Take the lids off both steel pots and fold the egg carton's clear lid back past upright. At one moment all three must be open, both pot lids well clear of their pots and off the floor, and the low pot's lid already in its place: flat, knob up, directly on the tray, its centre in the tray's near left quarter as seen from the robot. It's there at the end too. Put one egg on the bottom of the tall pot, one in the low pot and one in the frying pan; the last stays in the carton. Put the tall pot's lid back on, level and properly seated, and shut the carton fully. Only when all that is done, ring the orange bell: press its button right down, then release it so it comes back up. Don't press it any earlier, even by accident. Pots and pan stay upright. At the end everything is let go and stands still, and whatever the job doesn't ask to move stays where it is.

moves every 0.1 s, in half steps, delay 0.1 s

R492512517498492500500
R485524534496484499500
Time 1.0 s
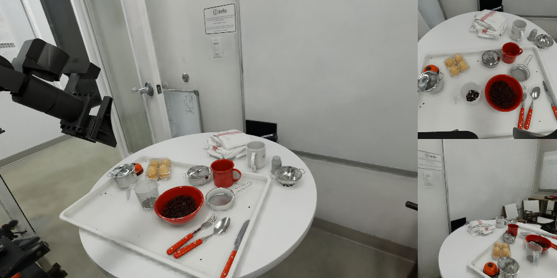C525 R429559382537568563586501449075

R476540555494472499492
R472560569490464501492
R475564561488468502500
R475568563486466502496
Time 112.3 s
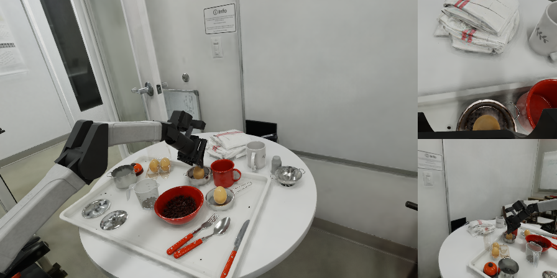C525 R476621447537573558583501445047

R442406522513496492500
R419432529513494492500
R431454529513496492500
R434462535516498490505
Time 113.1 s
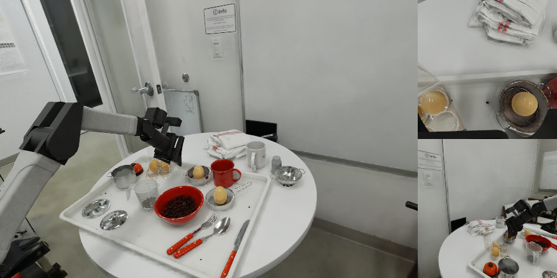C525 R452618448533573559587500451052

R432428549528500486500
R431432547528500488500
R429438543526502488500
R434444537524502489500
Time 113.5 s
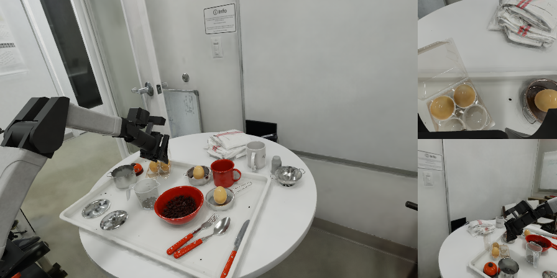C525 R437616452532570564589500455052

R440448536524502489506
R449450535523502491506
R461450533523504491500
R471448530523504493500
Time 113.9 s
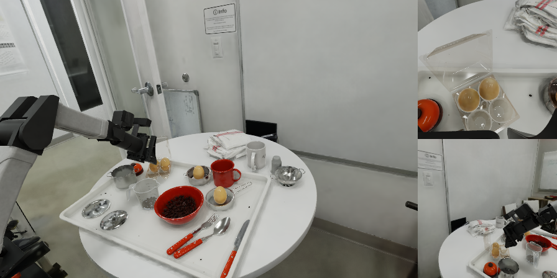C525 R426617454532568566591499458059

R480446527523506493500
R490444525521506493500
R496448528521506495500
R500454528519504495500
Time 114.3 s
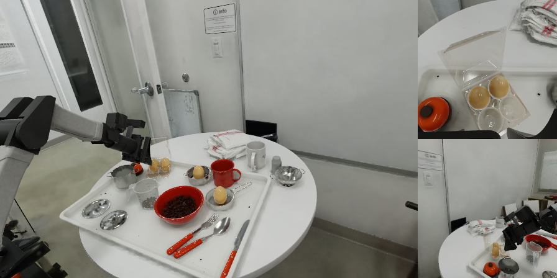C525 R422618455533566568591499458058

R500460528519504495500
R498466528517504494500
R496474528517504494500
R494480527515504496500
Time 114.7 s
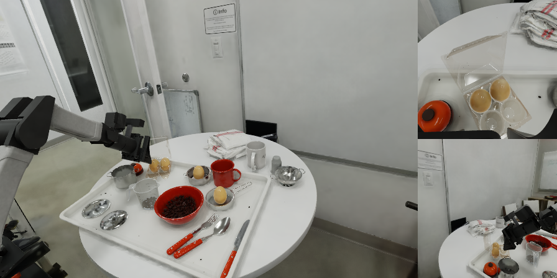C525 R422617456533564569590499457058

R496482526515504496500
R499484520512504498500
R501484518512504498500
R502486516510504497500
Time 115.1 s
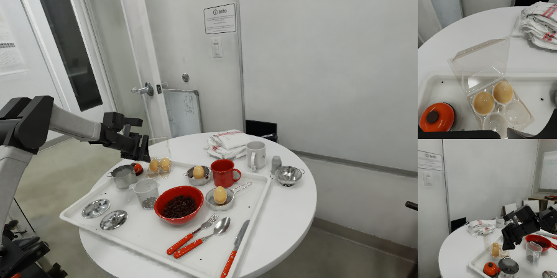C525 R421616457534563570590499457058

R504488517510504497500
R502488516510502497500
R502490514508502497500
R501494510506502499500
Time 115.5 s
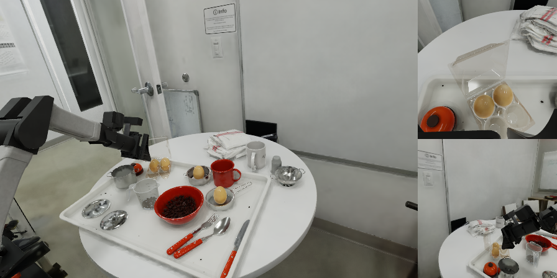C525 R422614459535560572590500456058

R499500504
hold
R500506498
R501506496
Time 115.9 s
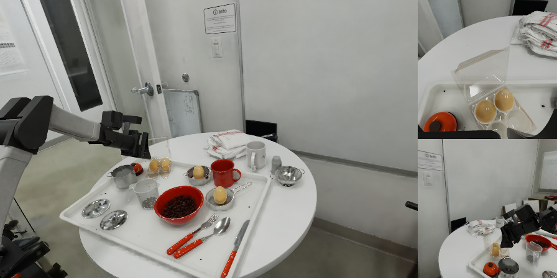C525 R422613460536558573590501456058

R499508496
R501508496
R499508496
R499506496
R501506496
R499506496
R499506496
R501506496
R501506496
R500504498
R500504498
R500504498
R500504498
R510512516
R519520535502498500500
R525526552504496499495
R524518558504494499495
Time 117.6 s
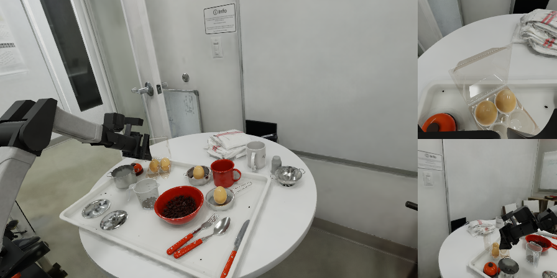C525 R422619463536559573590501456054

R525504554506494499500
R523488540506496499500
R518490527504496499500
R516498518
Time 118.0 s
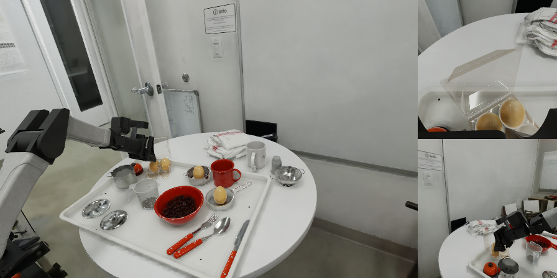C525 R425622469536557574590501455053

R514508516500494500500
R512510514498494500500
R511508510498494500500
R511502508
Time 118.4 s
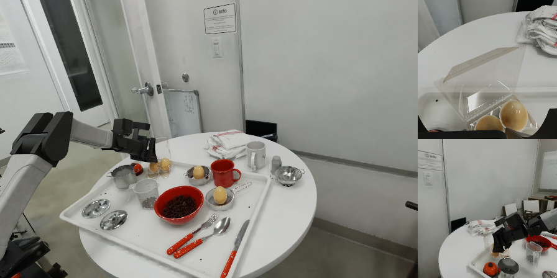C525 R425625470536558573590501456053

R509500507498496500500
R509502507
R509500507
R509496505
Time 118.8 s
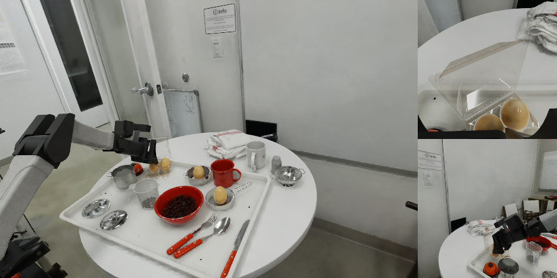C525 R425627470535559573590500456053

R509490507
R509488507
R509488507
R509488507
R509488507
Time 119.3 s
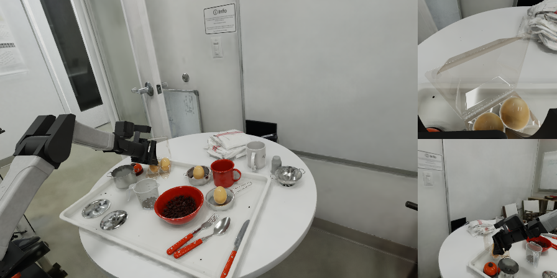C525 R425627470535559572590500456053

R507490507
R502496502
hold
R496506497
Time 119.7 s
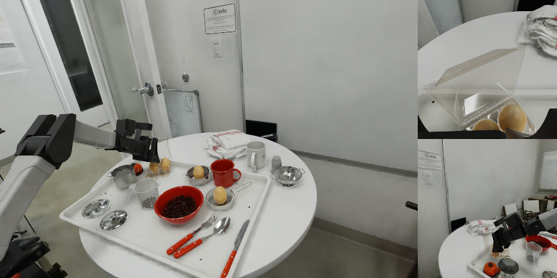C525 R426625471535558574590500457053

R496506497
R496506499
R498504500
hold
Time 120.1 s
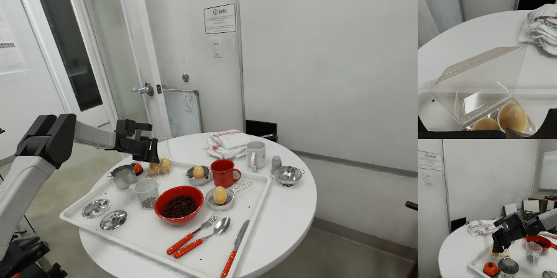C525 R426626470534559573590500457053

hold
hold
R498496502
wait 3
R500498500500500500472
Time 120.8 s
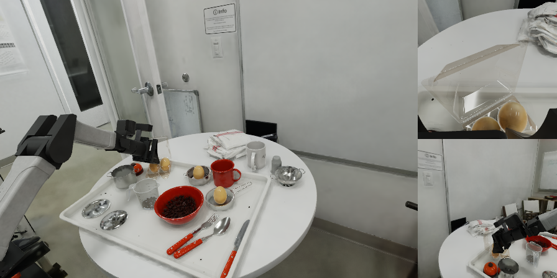C525 R426626470534559573590500457053

R500498500500500500472
R500498500500500500486
R500498500500500500492
R500498502500500500492
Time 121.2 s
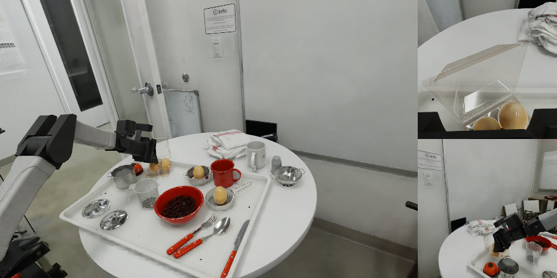C525 R426627470534559573591500458034

R500498502500500500492
hold
hold
hold
hold
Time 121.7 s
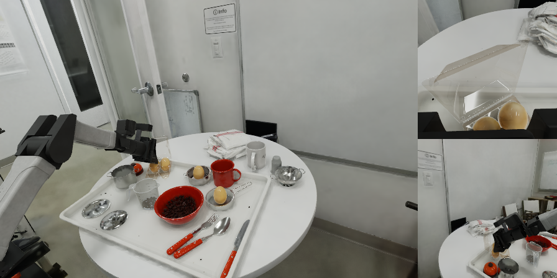C525 R426626470534559573591500458034

hold
hold
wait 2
R501476504504500501490
R503450508508500499490
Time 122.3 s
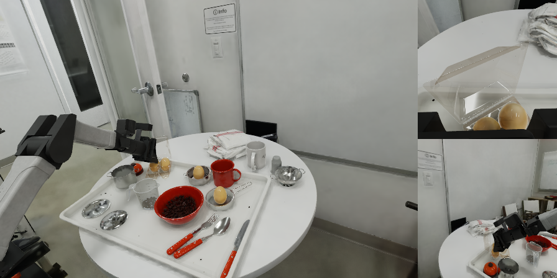C525 R426626470534559573591500458034

R502414512510500497490
R502378514512500498490
R503340508514500498490
R505344511517500496490
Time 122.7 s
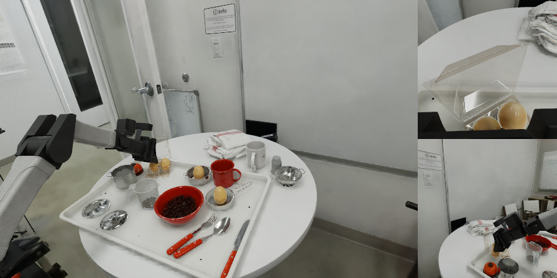C525 R426624470534561572591500458034

R504358513519500497490
R505350507517500496490
R501366480510498497490
R498368457506498499490
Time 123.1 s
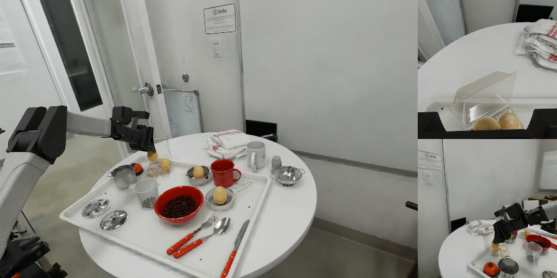C525 R426611470534558574591501458034

R475384446498490502490
R454410439485484504490
R453444449483484504490
R437482443471478506490
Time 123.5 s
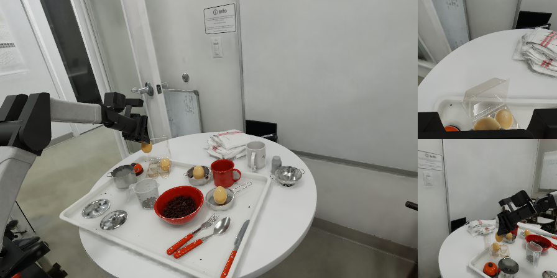C525 R424598465531560574592501461034

R420502440462474509490
R430496452471478506490
R427484459473476506490
R430482464475476507490
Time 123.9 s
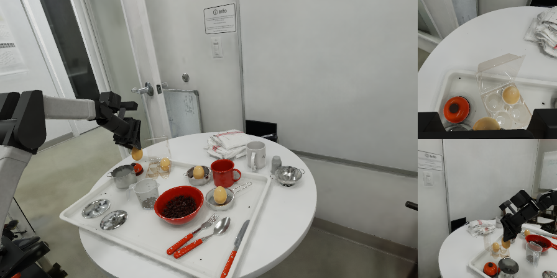C525 R413603458521574564596499471034

R446480468479480505490
R448492468479482507490
R452510465475482507490
R454516465475484507490
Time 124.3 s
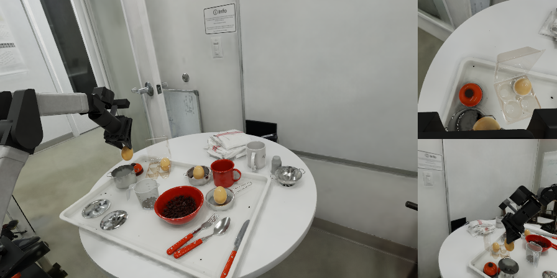C525 R407599455514579560598499479034

R458520468477486505490
R464520471479488503490
R469516475483490504490
R475512480486490502490
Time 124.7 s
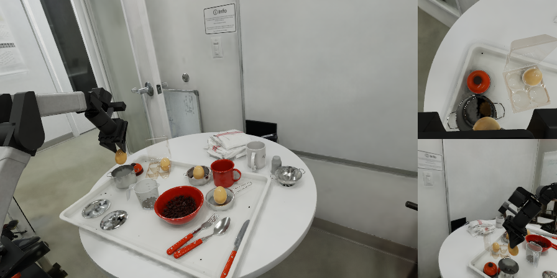C525 R401602452508585552599500485034

R478508483488490502490
R478506485488490502490
R476508484490490503490
R478508485490492503490
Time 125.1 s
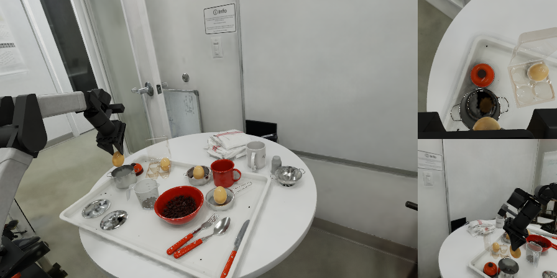C525 R400602450506587548599500487034

R482506487492494503490
R487504492496496501490
R491502495
R492502497
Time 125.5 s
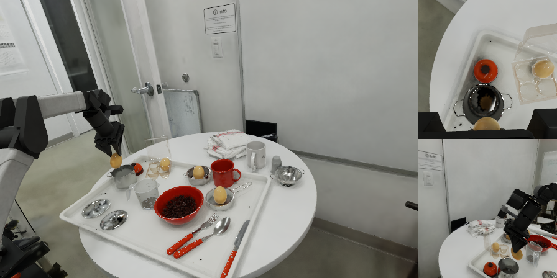C525 R398603449505589546599500489034

R492502497
R493502495
R495502495
R497502495
hold
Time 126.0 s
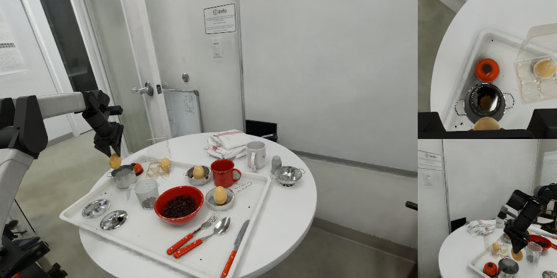C525 R397604448504589545600501490034

R500494500
R502492502
R502492502
R501490504
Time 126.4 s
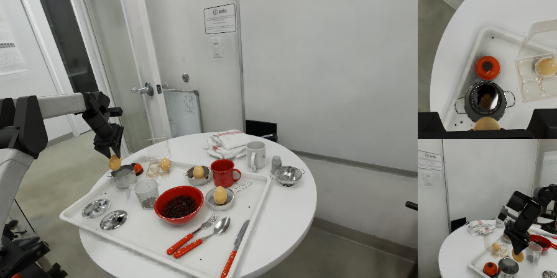C525 R397605448504590544600501490034

R501490504
R501490504
R501488504
R501490504
R501490504
R501490504
R501490504
R501490504
R501490504
R501490504
R501492504
R501494504
R502496502
hold
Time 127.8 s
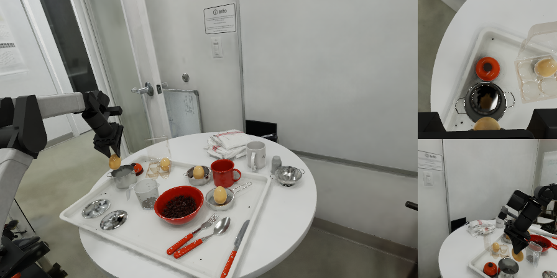C525 R397604448504589545600501490034

hold
R499508520
R496518540
R497540552
R494590540490498501490
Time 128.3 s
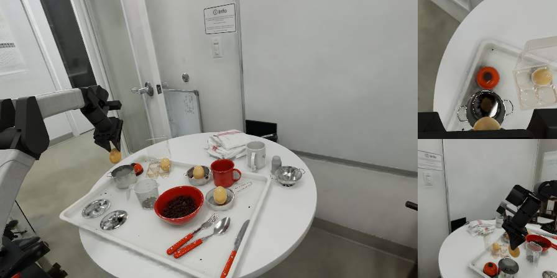C525 R398596458505583556600501491034

R492642497473498502490
R490642468465498503490
R489632460467498503490
R490600472475498503490
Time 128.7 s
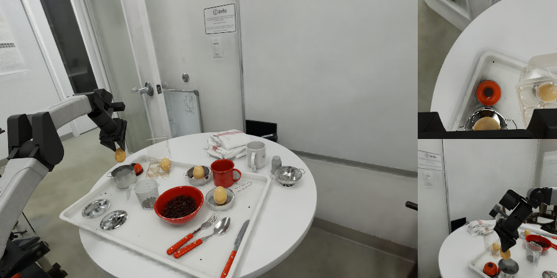C525 R398605460504585552600501491034

R491600479480498501490
R492598483484498502490
R492604483486498502490
R492598485486498502490
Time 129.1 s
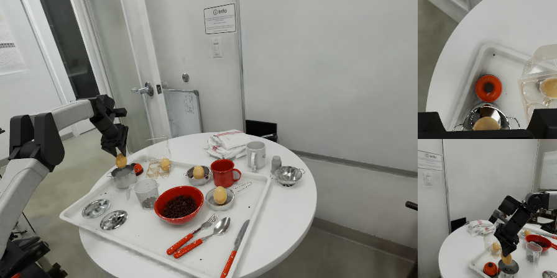C525 R398614458504588548600501491034

R493566493492498501490
R493544507
R493550503
R492558497
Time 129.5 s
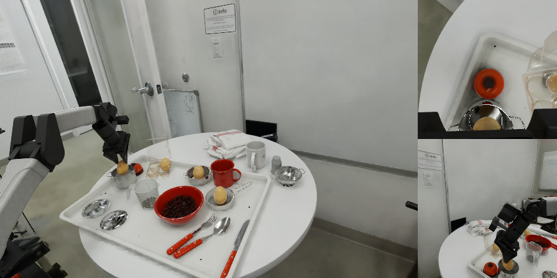C525 R398617458504588548600501491034

R491566491492498501490
R491564489492498501490
R491558489492498501490
R493546491492498501490
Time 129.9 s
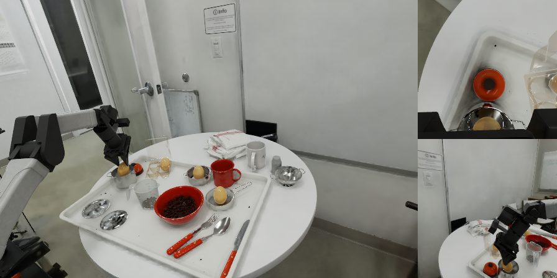C525 R397621457504588547600501491034

R492534497
R492532497
R492534497
R492532497
R495532495
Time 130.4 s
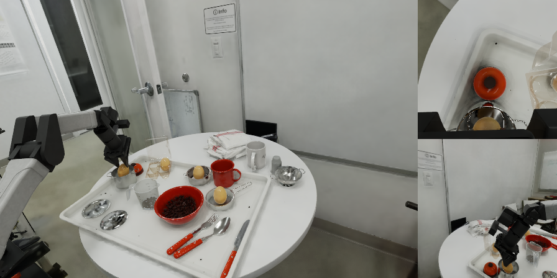C525 R397621458504588547600501491034

R497530492
R499522492
R501510496
hold
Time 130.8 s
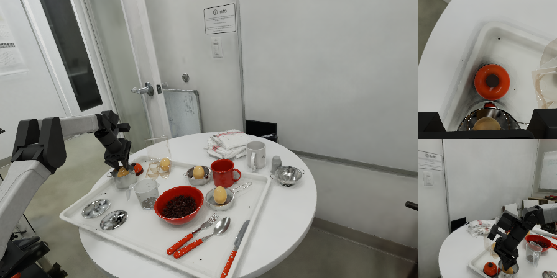C525 R396626457503589545600501492034

R502496498
R502496498
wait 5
R500498498500500500516
R500498498500500500516
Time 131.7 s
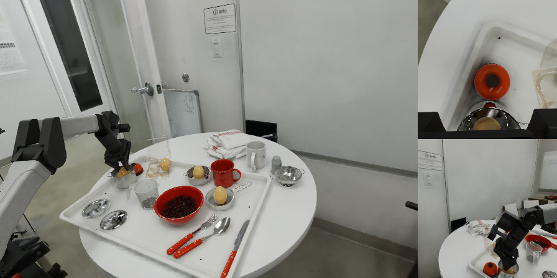C525 R396625457503589545600501492036

R502498498500500500513
hold
hold
hold
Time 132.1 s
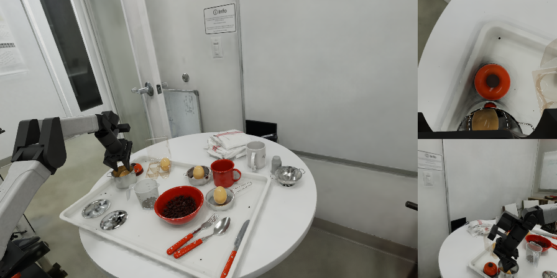C525 R396625457503589545600501492048

hold
hold
hold
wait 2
R500494502
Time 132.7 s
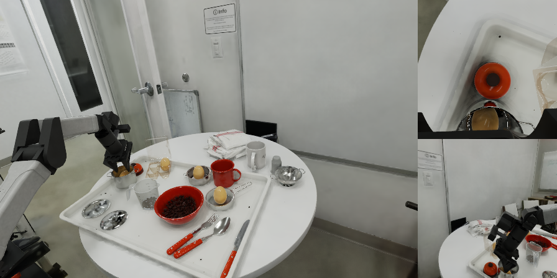C525 R396626457503590544600501492048

R500494502
R500494502
R500494502
R501490506
R499488506
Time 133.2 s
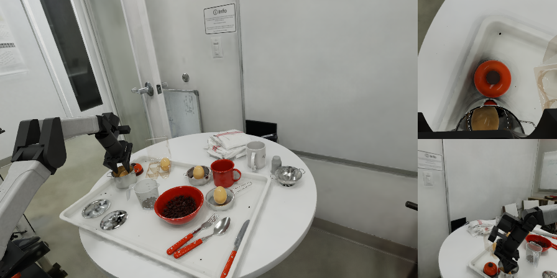C525 R396627456503590543600501492048

R501488506
R501488506
R501488506
R499490506
R499490506
R501490506
R501490506
R501494504
R499494504
R499496504
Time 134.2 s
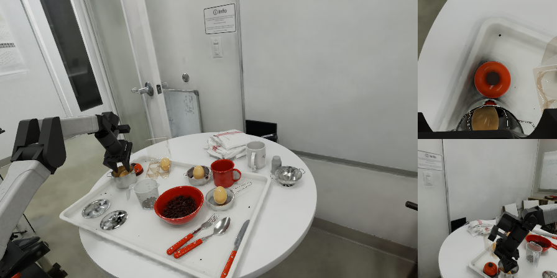C525 R396626456503590544600501492048

hold
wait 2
R501476506506502499500
R500450512510502499500
R502418516514502498500
